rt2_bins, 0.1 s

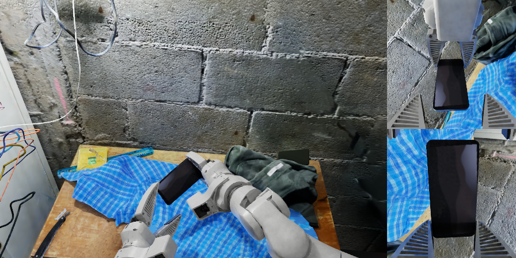R 625 10 189, 76 42 -49, 25 51 82, 73. L 504 81 179, 96 -23 -18, -28 -53 -80, 100. Camera -12 -16 917, 73 5 -68, 8 -100 2

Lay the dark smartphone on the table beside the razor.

0 128 128 128 128 128 128 185 138 126 127 128 129 129 60
